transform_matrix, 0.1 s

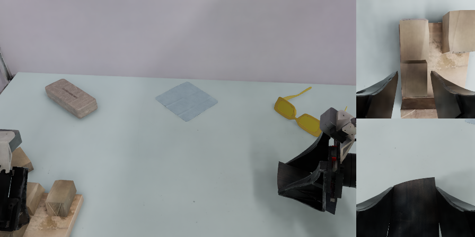R 337 -189 96, 32 91 -27, 94 -34 -1, 61. L 250 319 60, 59 -3 -81, -3 -100 2, 51. Camera -34 7 565, 75 3 -67, 5 -100 1
right matrix: 0.103 0.941 0.322 0.337 0.252 -0.338 0.907 -0.189 0.962 -0.012 -0.272 0.096; gripper: 0.061
left matrix: 0.808 -0.031 0.589 0.250 -0.015 -0.999 -0.031 0.319 0.590 0.016 -0.808 0.060; gripper: 0.051

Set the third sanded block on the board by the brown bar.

right matrix: 0.104 0.941 0.322 0.337 0.252 -0.338 0.907 -0.189 0.962 -0.013 -0.273 0.096; gripper: 0.043
left matrix: 0.859 0.078 0.505 0.243 0.076 -0.997 0.023 0.324 0.506 0.018 -0.863 0.086
